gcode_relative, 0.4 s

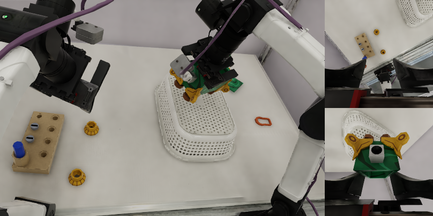R 326 -120 258, 26 10 -96, 84 46 28, 74. L 206 230 270, 51 -29 -81, -49 -87 0, 90. Camera -249 190 731, 66 -24 -71, -15 -97 19

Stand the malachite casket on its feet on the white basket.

T1 G91 G1 X-1.0 Y-0.3 Z-35.1 A-9.3 B4.8 C5.3 S32.8
T2 G91 G1 X0.1 Y0.6 Z0.1 A0.1 B0.0 C0.1 S90.5
